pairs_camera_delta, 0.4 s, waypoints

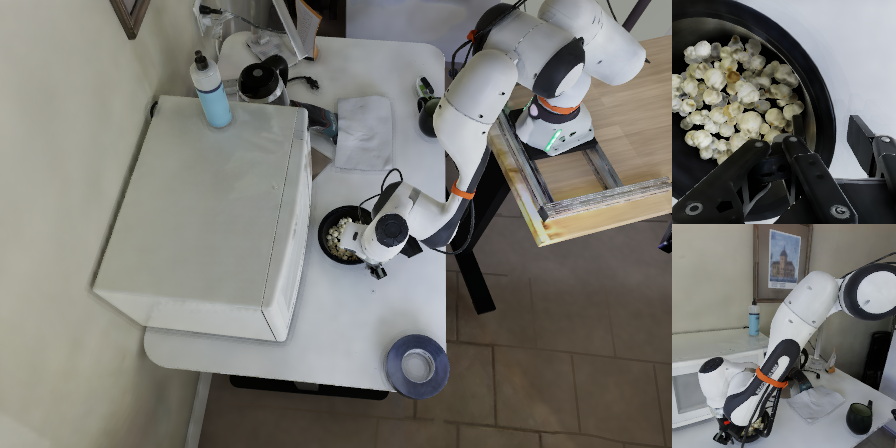R 81 97 1318, -9 24 97, 44 88 -18, 38. Camera 1275, 0 -44 -90

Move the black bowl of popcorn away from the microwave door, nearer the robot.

position x=-2 y=+3 z=+1 rotation rx=-0.9 ry=-0.5 rz=+0.1 grip=+1
